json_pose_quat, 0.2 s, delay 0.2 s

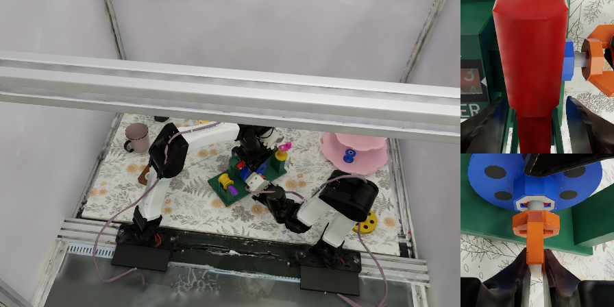R 223 -75 75, 84 47 -27, 53 -62 58, 9. L 266 -18 118, 20 -26 -95, -76 -65 2, 44. Camera -585 -59 1262, 62 8 -78, 13 -99 0
{"right": {"position": [0.223, -0.075, 0.075], "rotation": [0.041, 0.668, 0.431, 0.605], "gripper": 0.009}, "left": {"position": [0.266, -0.018, 0.118], "rotation": [0.076, 0.897, -0.410, 0.146], "gripper": 0.044}}

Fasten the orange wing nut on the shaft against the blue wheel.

{"right": {"position": [0.229, -0.069, 0.076], "rotation": [0.042, 0.670, 0.434, 0.601], "gripper": 0.000}, "left": {"rotation": [0.076, 0.897, -0.410, 0.145], "gripper": 0.045}}
